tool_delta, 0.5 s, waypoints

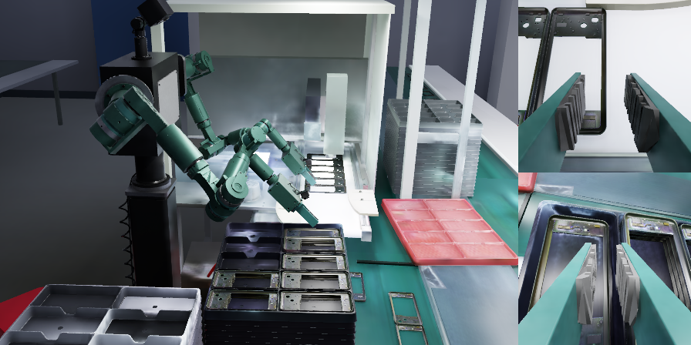R 159 698 1496, 70 69 -18, -8 -18 -98, 15. L 215 793 2084, 65 76 -6, -10 1 -99, 30. Camera 961, 0 34 94, 100 0 0

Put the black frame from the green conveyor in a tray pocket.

R518405486512500508509 L500500500500500500499
